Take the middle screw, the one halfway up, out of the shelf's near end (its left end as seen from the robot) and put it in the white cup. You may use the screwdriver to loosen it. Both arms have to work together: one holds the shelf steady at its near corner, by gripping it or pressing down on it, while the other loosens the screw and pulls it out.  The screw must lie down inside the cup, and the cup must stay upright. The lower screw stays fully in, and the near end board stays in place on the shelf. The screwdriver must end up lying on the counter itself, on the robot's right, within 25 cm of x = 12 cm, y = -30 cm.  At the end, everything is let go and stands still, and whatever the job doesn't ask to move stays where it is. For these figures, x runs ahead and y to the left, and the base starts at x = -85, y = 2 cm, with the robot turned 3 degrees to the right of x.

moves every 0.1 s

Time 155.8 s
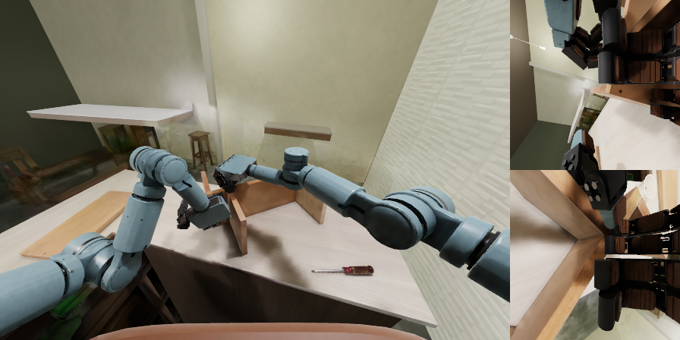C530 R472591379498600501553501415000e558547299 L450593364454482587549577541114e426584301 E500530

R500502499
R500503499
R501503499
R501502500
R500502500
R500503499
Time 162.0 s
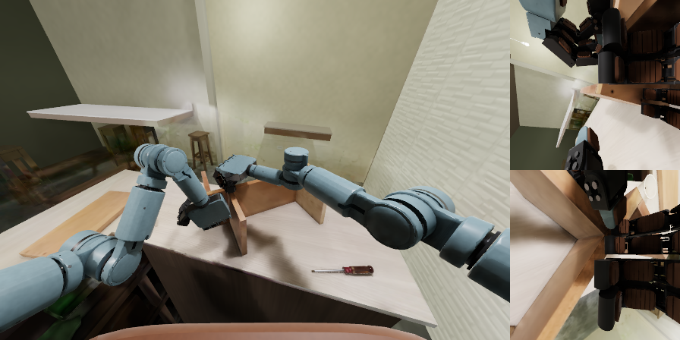C530 R472591379498600501553501415000e558547299 L451597366457495590553579530093e426581302 E500530

R501503500 L500501501498501499500
R500502500 L500502502
R501502499
R501503499 L500501501498501499500
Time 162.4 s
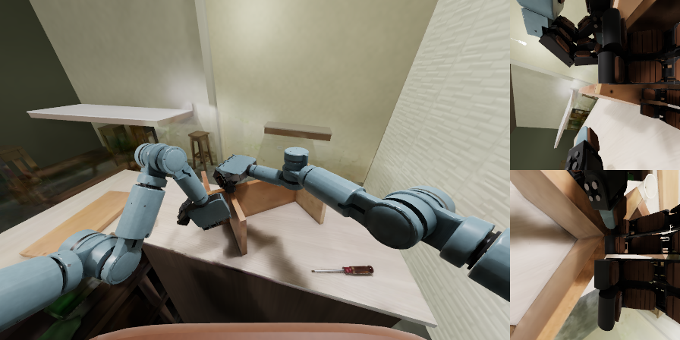C530 R472591379499600501553502415000e558547299 L451597366458497591554580527091e426580302 E500530

R500502499 L500502501497501499500
R500502500
R501503500 L500501502498501499494
R501503499 L500502502497501499495
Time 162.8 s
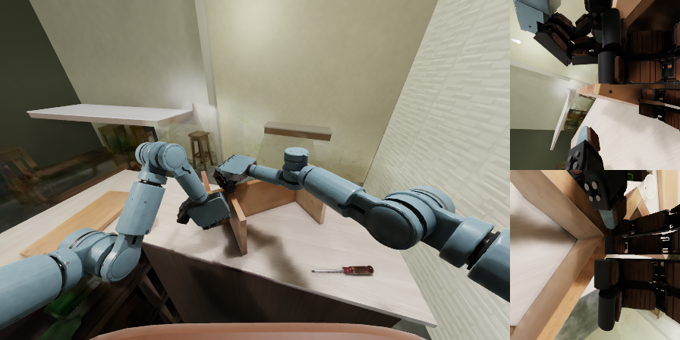C530 R472591379498600501553502415000e558547299 L451598367459501591555580524087e426579303 E500530

R501502499
R500502500
R500503500
R501503500
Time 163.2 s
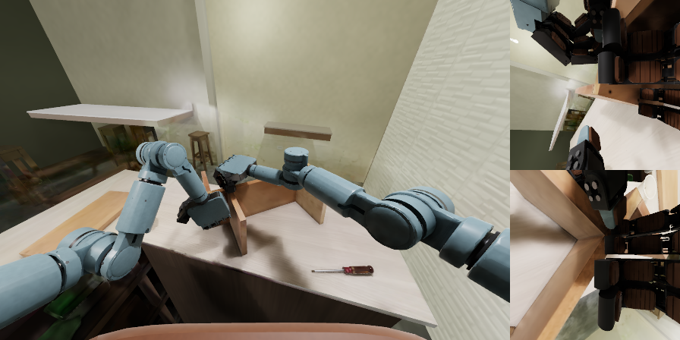C530 R472591379498600500553501415000e558547299 L451598367459502591555580523086e426579303 E500530

R501502499
R501502499
R500502500
R500503500
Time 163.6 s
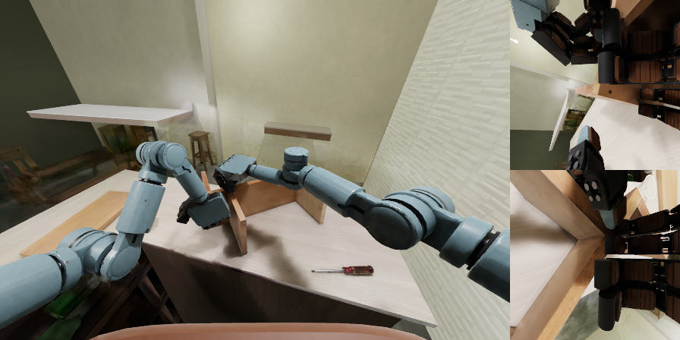C530 R472591379498600500553501415000e558547299 L451598367459502591555580523086e426579303 E500530

R501503499
R501502499
R501502500
R500503500
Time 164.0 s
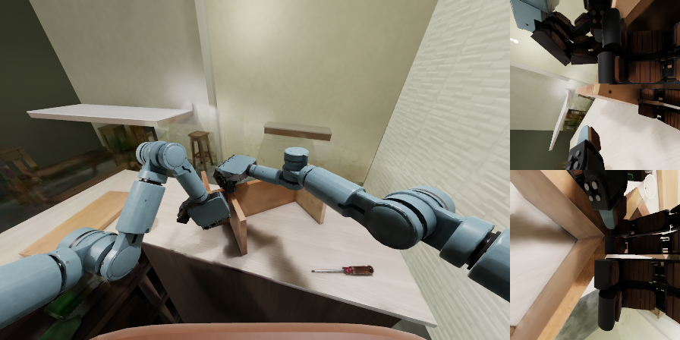C530 R472591379498600500553501415000e558547299 L451598367459502591555580523086e426579303 E500530

R500503499
R501502499
R501502500
R501503500
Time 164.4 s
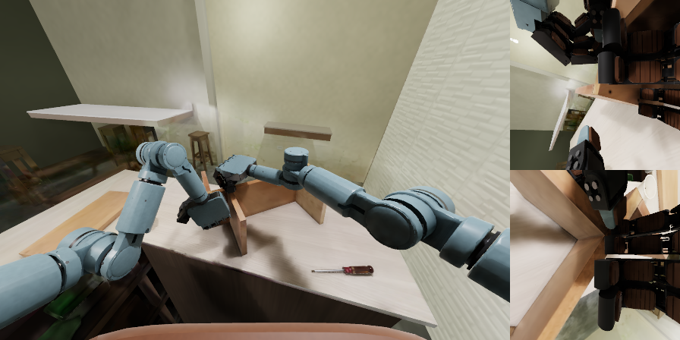C530 R472591379498600500553501415000e558547299 L451598367459502591555580523086e426579303 E500530

R500502499
R500502499
R501503500
R501503500
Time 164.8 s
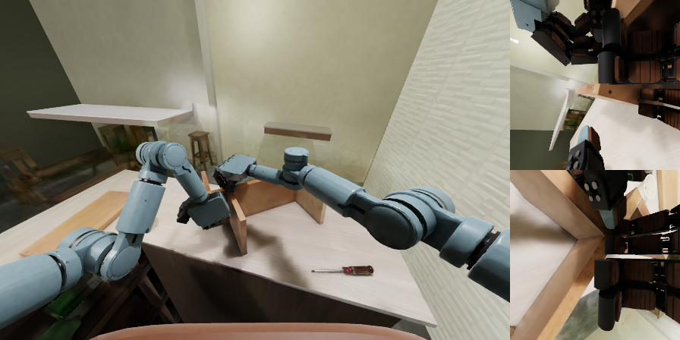C530 R472591379498600500553501415000e558547299 L451598367459502591555580523086e426579303 E500530

R501502499
R501502499
R500502500
R500503500
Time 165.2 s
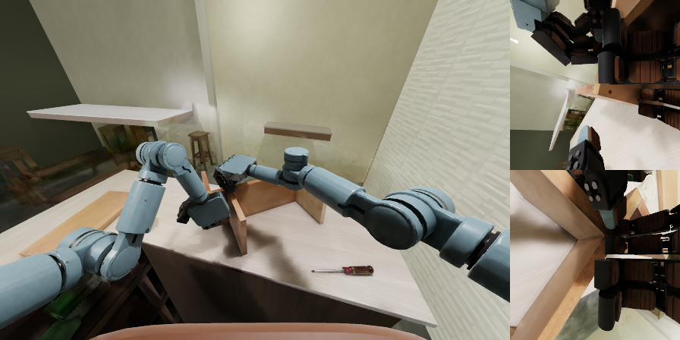C530 R472591379498600500553501415000e558547299 L451598367459502591555580523086e426579303 E500530

R501503499
R501502499
R501502500
R500503500
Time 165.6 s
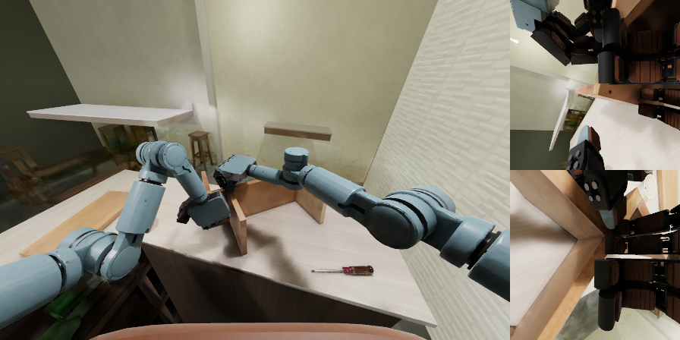C530 R472591379498600500553501415000e558547299 L451598367459502591555580523086e426579303 E500530

R500503500
R501502499
R501502499
R501502500
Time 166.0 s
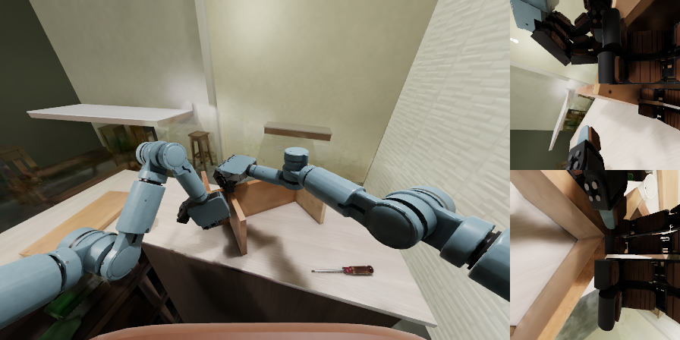C530 R472591379498600501553501415000e558547299 L451598367459502591555580523086e426579303 E500530

R500503500
R500503500
R501502499
R501502499
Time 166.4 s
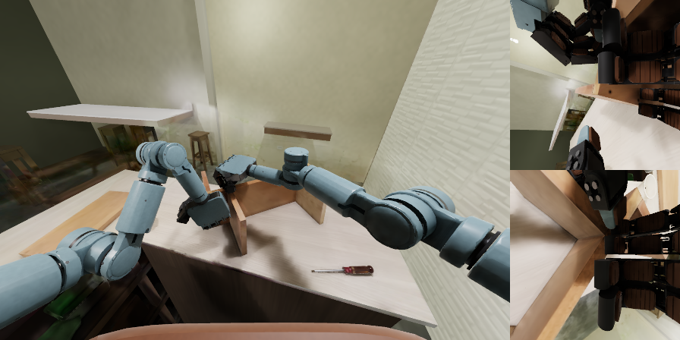C530 R472591379498600501553502415000e558547299 L451598367459502591555580523086e426579303 E500530

R501502499
R501503500
R500503500
R500502499
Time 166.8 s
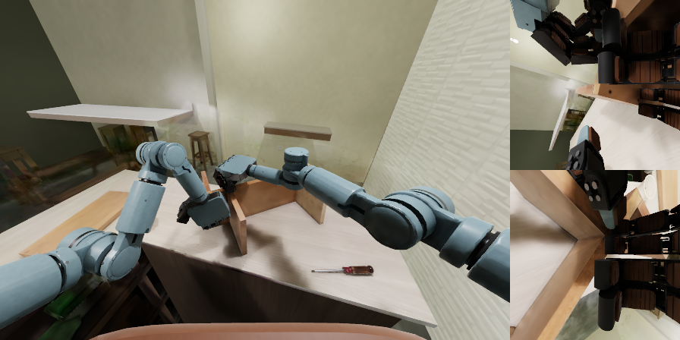C530 R472591379498600500553501415000e558547299 L451598367459502591555580523086e426579303 E500530

R501502499
R501502500
R500503500
R500503499
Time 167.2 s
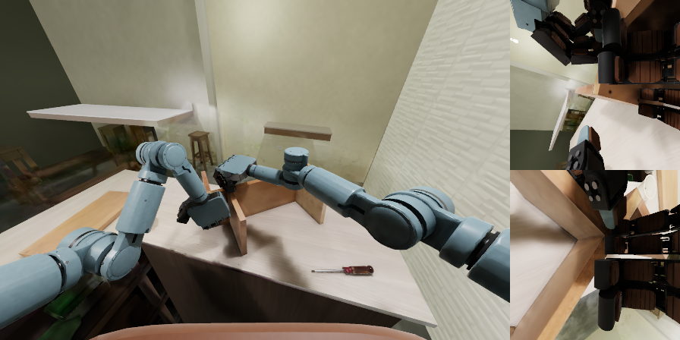C530 R472591379498600500553501416000e558547299 L451598367459502591555580523086e426579303 E500530

R501502499
R501502500
R501503500
R501502500
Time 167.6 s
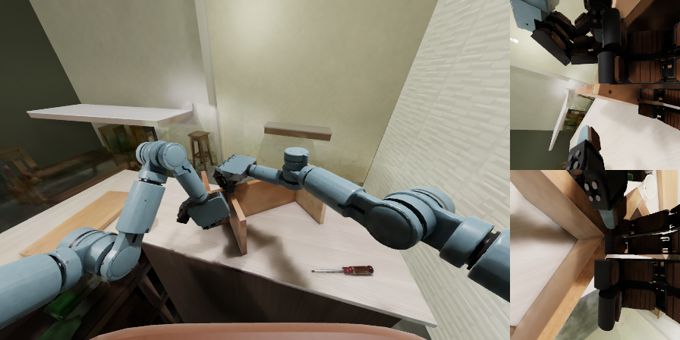C530 R472591379498600500553501415000e558547299 L451598367459502591555580523086e426578303 E500530

R500502499
R500503499 L499501501499500499500
R501502500 L500501501497501499500
R501502500 L500501501497501499496
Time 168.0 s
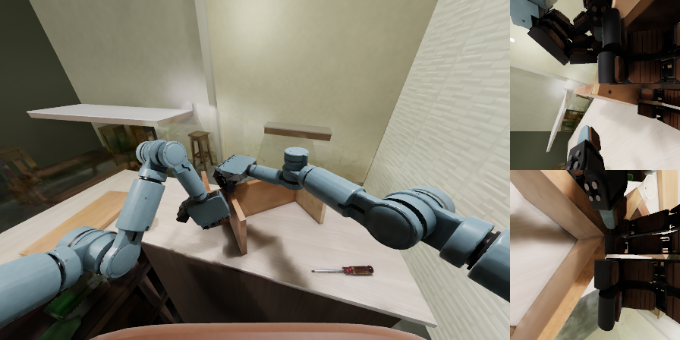C530 R472591379498600500553501415000e558547299 L451599367460504592556580521084e426577304 E500530

R500503499 L500501502498500499500
R500503499 L500502502497501499500
R501502500 L500502501497501499500
R501502500 L500501501497500499500
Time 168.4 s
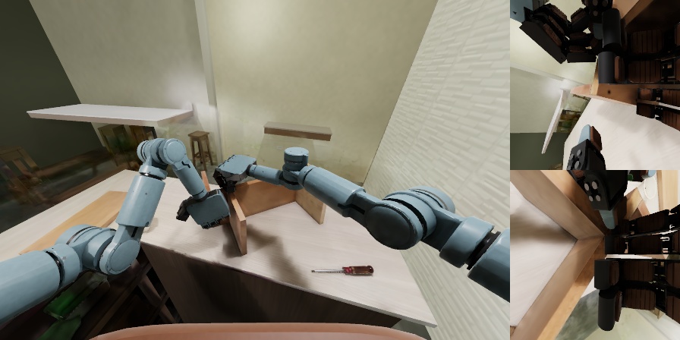C530 R472591379498600500553501415000e558547299 L451599368461509592557580517080e426575304 E500530

R501502499 L500502501497501499500
R501502500 L500502501498501499496
R500503500 L500502502497501499500
R500503500 L500501501
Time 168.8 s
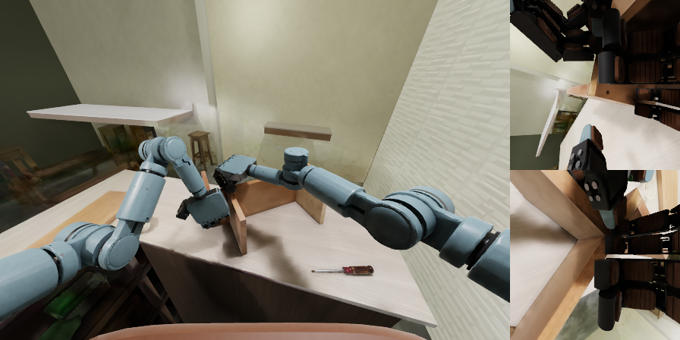C530 R472591379498600500553501416000e558547299 L451600368463513592559580512075e426573305 E500530

R501502499 Le505501498
R501502499 Le505502498
R500502499
R501503500
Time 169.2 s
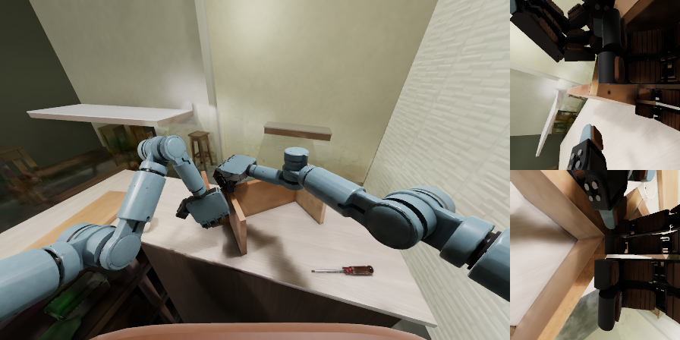C530 R472591379498600501553501415000e558547299 L451600369463513592559580512077e427573305 E500530

R501503500
R501502499
R500502499
R500503500
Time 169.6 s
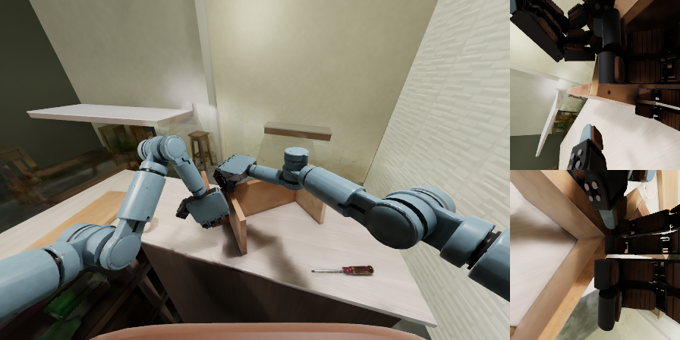C530 R472591379498600500553501415000e558547299 L451600369463513592559580512077e427573305 E500530

R501503500
R501502500
R501502499
R500503499 L501500499
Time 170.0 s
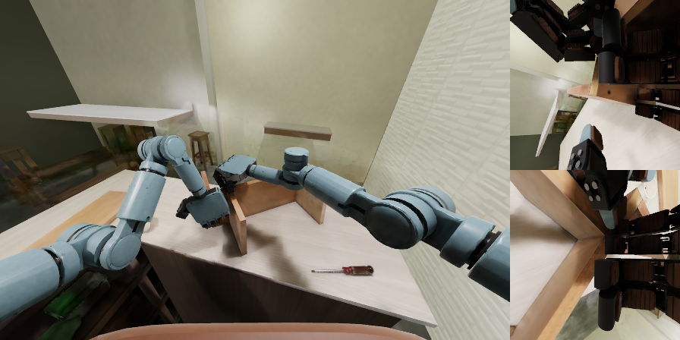C530 R472591379498600501553501415000e558547299 L451600368462513592559580512077e427573305 E500530

R500503500
R501502500 L501501499
R501502500 L501501498
R501503500 L501501498
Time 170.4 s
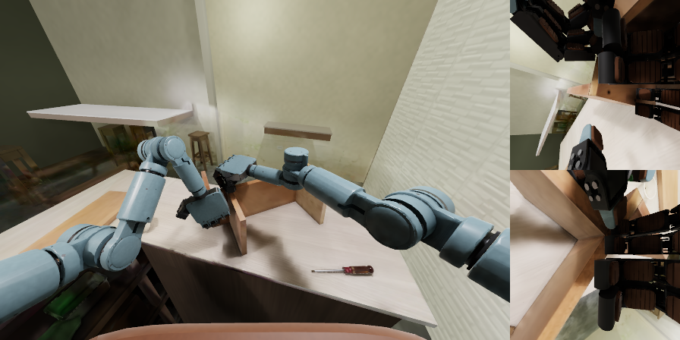C530 R472591379498600500554501416000e558547299 L451600368462513592559580513076e427574305 E500530

R501502499
R501502499
R501503500
R500503500
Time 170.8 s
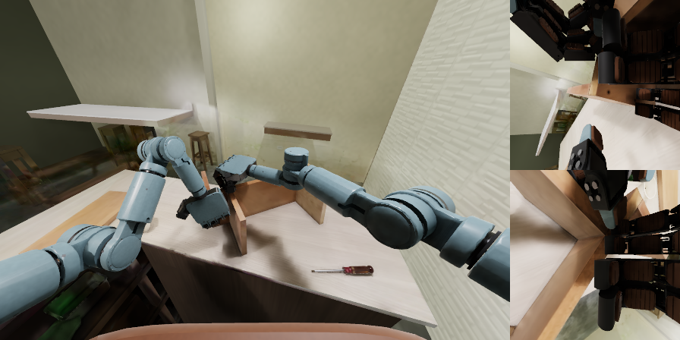C530 R472591379498600500553501415000e558547299 L451600368462513592559580513076e427574305 E500530

R500502499
R501502499
R501502500
R500503500
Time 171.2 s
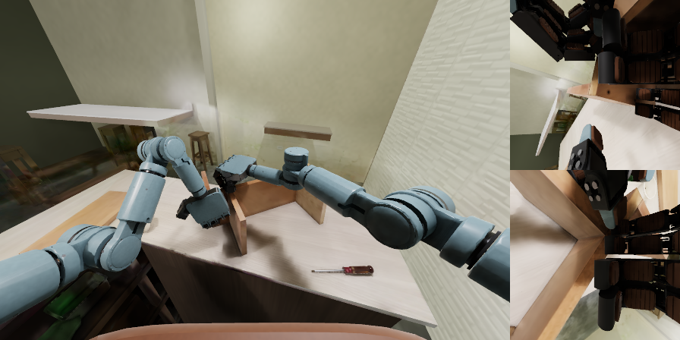C530 R472591379498600500553501415000e558547299 L451600368462513592559580513076e427574305 E500530

R500503500
R501502499
R501502499
R501502499
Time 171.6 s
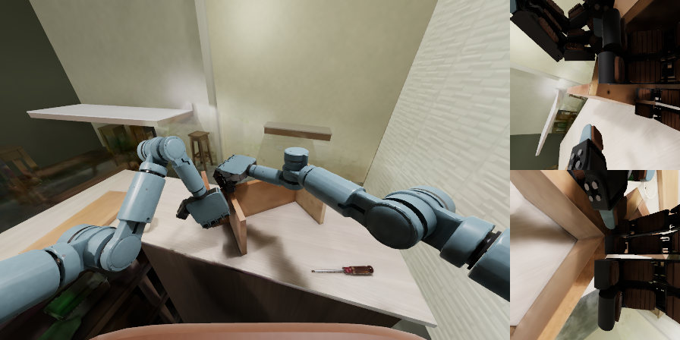C530 R472591379498600501553501415000e558547299 L451600368462513592559580513076e427574305 E500530

R501503500
R500503500
R500502500
R501502499
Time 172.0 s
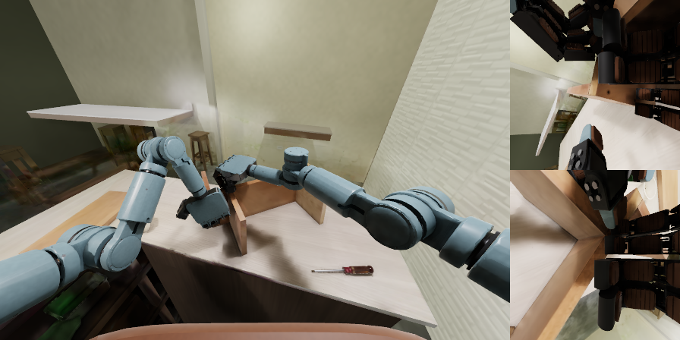C530 R472591379498600501554501416000e558547299 L451600368462513592559580513076e427574305 E500530

R501503499
R501502500
R500502500
R500503499
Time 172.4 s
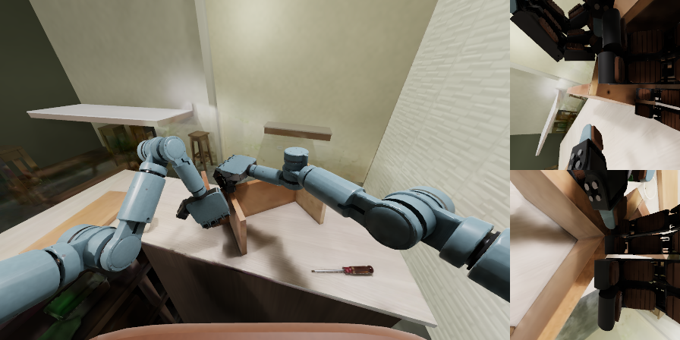C530 R472591379498600500554501416000e558547299 L451600368462513592559580513076e427574305 E500530

R501503499
R501502500
R500502500
R501503500
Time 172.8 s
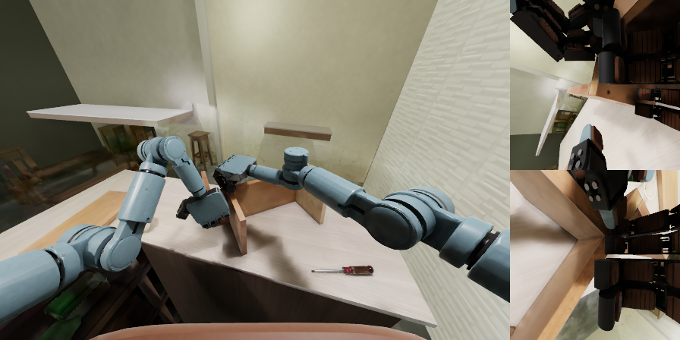C530 R472591379498600500554501416000e558547299 L451600368462513592559580513076e427574305 E500530

R501503499
R500502499
R500502500
R501503500
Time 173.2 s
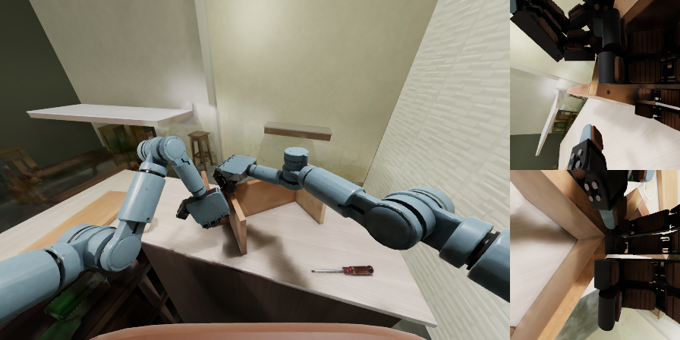C530 R472591379498600500554501416000e558547299 L451600368462513592559580513076e427574305 E500530

R501502499
R501502500
R501503500
R501503499
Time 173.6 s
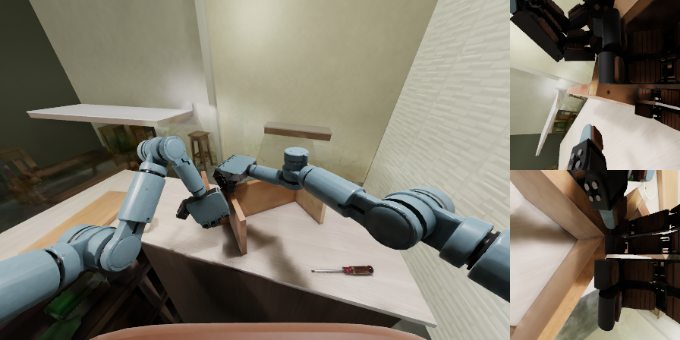C530 R472591379498600501553501416000e558547299 L451600368462513592559580513076e427574305 E500530

R500502499
hold
R501502500
R501502500
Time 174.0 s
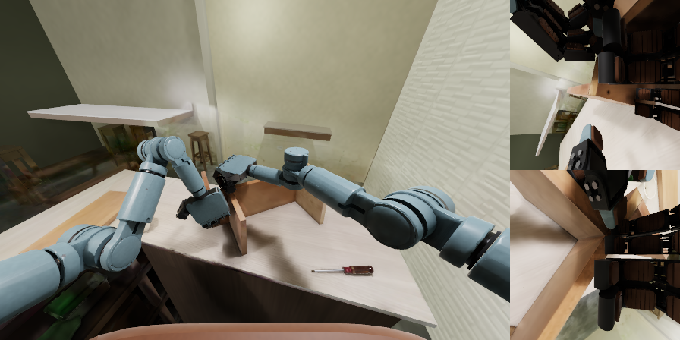C530 R472591379498600500553501415000e558547299 L451600368462513592559580513076e427574304 E500530

R501503500 L500500499501500499500
R501503500 L499501498502500497500
R500502499 L498502499502500496500
R500502499 L498502499502500496500
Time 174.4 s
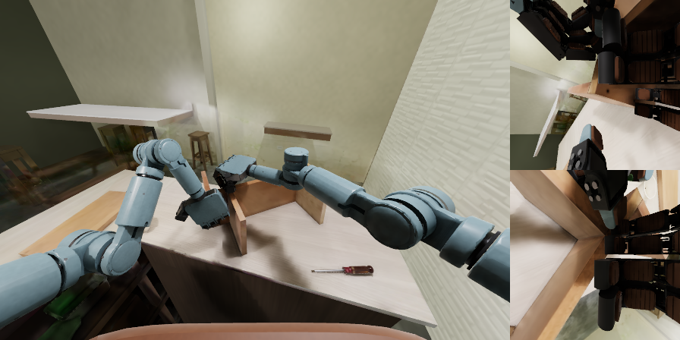C530 R472591379498600501553501415000e558547299 L450600368463512592562577515075e426577304 E500530

R501502500 L499501499501500497500
R501503500 L499501499501500497500
R501503500 L499501498502500496500
R501502499 L498501498502500496500
